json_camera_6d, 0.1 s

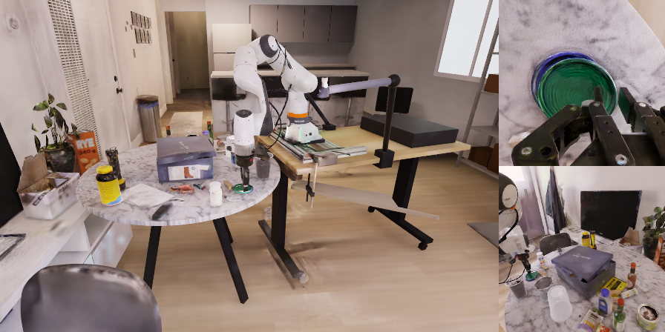R -20 96 1334, 1 91 41, 12 40 -91, 24. Camera 635, 0 -92 -39
{"arm": {"position": [-0.020, 0.096, 1.334], "rotation": [0.992, -0.057, 0.111, 0.125, 0.402, -0.907], "gripper": 0.024}}

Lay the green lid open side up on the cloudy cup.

{"arm": {"position": [-0.025, 0.110, 1.329], "rotation": [0.992, -0.053, 0.112, 0.123, 0.384, -0.915], "gripper": 0.024}}
